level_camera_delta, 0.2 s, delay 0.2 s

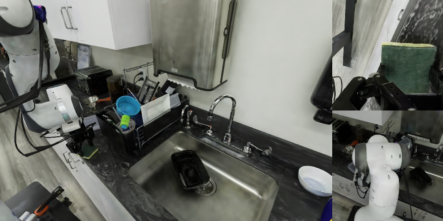R -413 584 603, 10 99 -4, 34 0 94, 65. Camera 597, -1 51 86, 100 2 0

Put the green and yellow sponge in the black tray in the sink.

R500494497500500500460
